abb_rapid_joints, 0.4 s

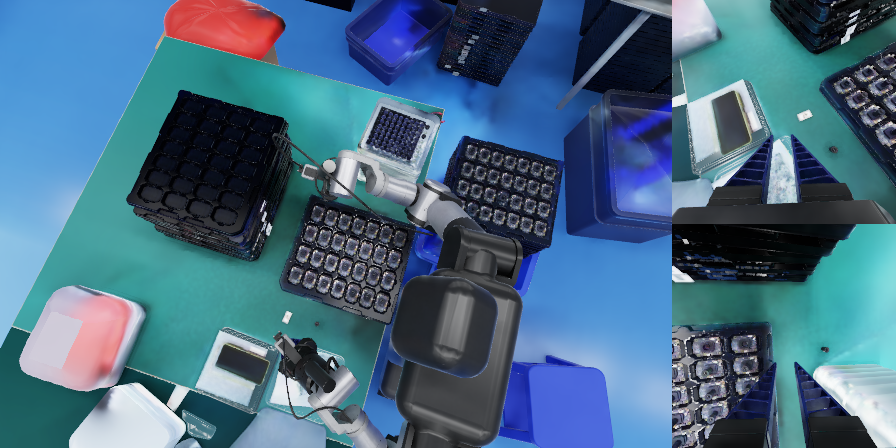R joints -26 -37 -7 -101 -26 102 -84, 417 -416 122, 32 -18 -93, -3 -98 18, 27. L joints -6 21 -21 -132 9 78 85, 386 109 119, 65 -26 -72, -45 -89 -9, 27. Camera 228 58 1381, 10 -27 -96, -95 -30 -1
T_ROB_R: MoveAbsJ [-26.0,-37.4,-6.8,-100.7,-25.8,102.1,-84.2], vmax, fine, tool0;
T_ROB_R: g_MoveTo 27.1;
T_ROB_L: MoveAbsJ [-5.7,20.6,-20.7,-131.8,9.3,77.8,84.7], vmax, fine, tool0;
T_ROB_L: g_MoveTo 27.5;

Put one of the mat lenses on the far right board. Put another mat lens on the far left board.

T_ROB_R: MoveAbsJ [-33.5,-42.5,0.3,-80.5,-25.8,99.3,-86.2], vmax, fine, tool0;
T_ROB_R: g_MoveTo 25.7;
T_ROB_L: MoveAbsJ [-7.0,19.7,-26.2,-131.0,11.7,84.3,86.4], vmax, fine, tool0;
T_ROB_L: g_MoveTo 26.3;
